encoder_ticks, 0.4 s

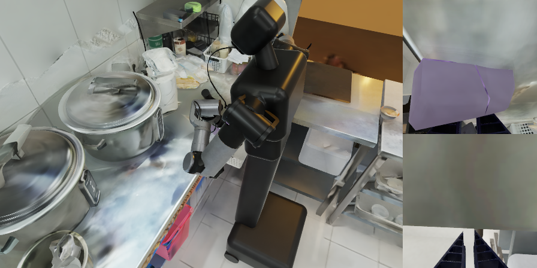R joints -24 -72 68 -138 -39 67 -15, 118 -213 -64, 1 11 -99, 1 -99 -11, 11. L joints -31 22 -47 -122 43 84 -68, 223 -87 26, 2 -49 -87, 100 -5 5, 18. Camera -158 812 995, 32 -60 -73, -88 -47 0
1775,1226,2819,480,1600,2805,1880,11,1695,2301,1511,663,2533,3006,1276,18

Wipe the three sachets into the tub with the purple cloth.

1775,1226,2819,480,1600,2805,1880,0,1667,2353,1587,726,2620,2982,1357,0
